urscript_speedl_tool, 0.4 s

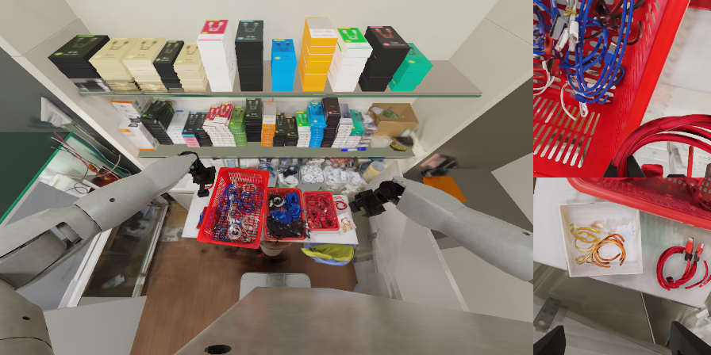R 430 746 271, -10 100 -1, -29 -2 96, 59. L -272 736 412, 14 98 14, -98 15 -11, 5. Base. Head 0 60. Camera 934, 0 86 51, 100 0 0

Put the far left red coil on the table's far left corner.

speedl(in_tool([0.000, 0.000, 0.000, 0.00, 0.00, 0.00]), a=5) # right
rq_move(88) # right
speedl(in_tool([-0.030, 0.257, 0.038, -0.10, -0.01, 0.10]), a=5) # left
rq_move(255) # left
set_base([0.000, 0.000, 0.000])
set_head([0.00, 0.00])
